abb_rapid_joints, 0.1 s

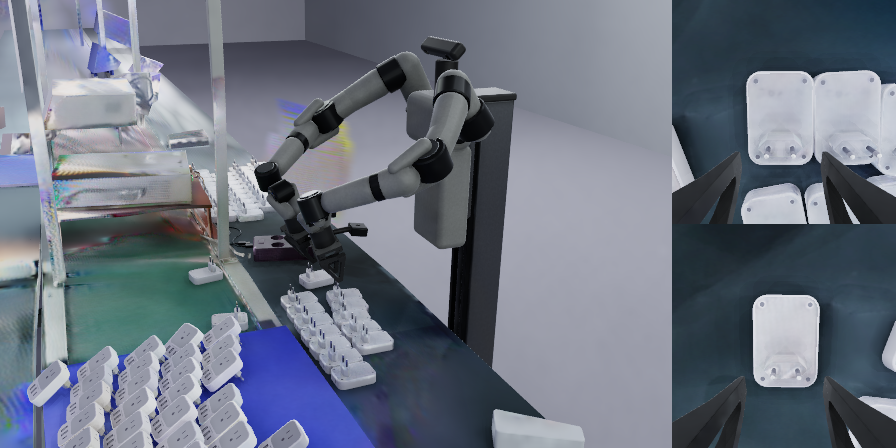R joints -59 8 -71 -59 -20 -59 -82, 377 18 84, -33 -6 -94, -19 98 0, 49. L joints -52 40 -64 -83 -25 -65 -80, 346 146 81, -32 4 -95, 12 99 0, 51. Camera 911 1703 818, -32 -88 -34, -94 34 0
T_ROB_R: MoveAbsJ [-59.5,8.4,-70.7,-59.0,-20.1,-59.2,-82.5], vmax, fine, tool0;
T_ROB_R: g_MoveTo 49.0;
T_ROB_L: MoveAbsJ [-52.4,40.5,-63.8,-83.0,-25.5,-65.4,-80.0], vmax, fine, tool0;
T_ROB_L: g_MoveTo 50.5;

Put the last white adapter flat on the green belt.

T_ROB_R: g_MoveTo 51.0;
T_ROB_L: MoveAbsJ [-52.4,40.4,-63.8,-82.9,-25.5,-65.0,-80.0], vmax, fine, tool0;
T_ROB_L: g_MoveTo 51.0;
